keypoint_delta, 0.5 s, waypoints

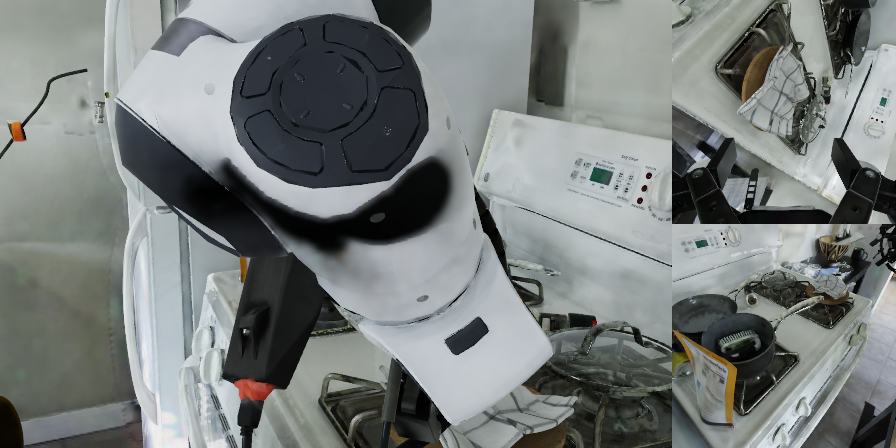R 83 233 508, 25 62 74, 20 -78 59, 88. Camera 417, 0 26 97, 100 0 0

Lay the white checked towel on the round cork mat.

done
